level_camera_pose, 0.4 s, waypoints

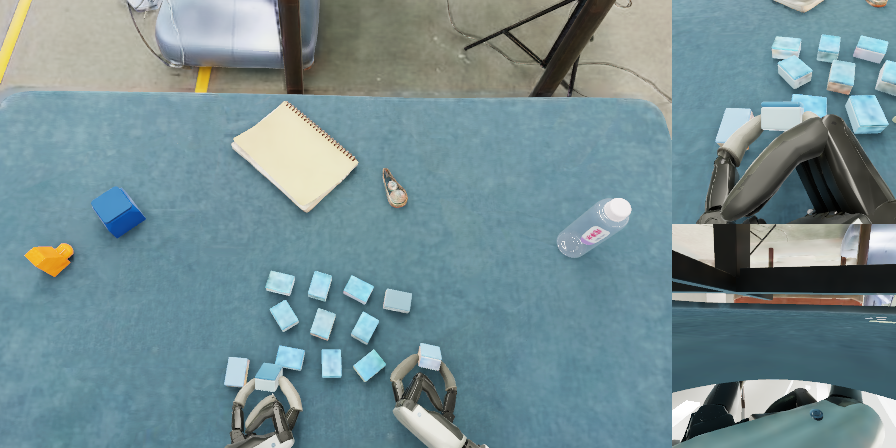R 172 828 99, 22 16 96, -97 3 22, 32, tips 19 99 119, 11 130 138, -7 84 84, -21 83 75, -38 86 70. L -88 815 66, 1 52 85, 100 2 -3, 33, tips 20 91 122, 39 123 141, 37 80 84, 47 79 68, 61 80 57. Camera 872, 2 92 38, 100 -2 0
R543707275522516596403503522032t500500500i500500500m500500500r500500500l500500500 L478704266501552585600502497033t500500500i500500500m500500500r500500500l500500500

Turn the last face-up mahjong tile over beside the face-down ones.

R541710273514500599402514513019 L480709265507539592598514487019
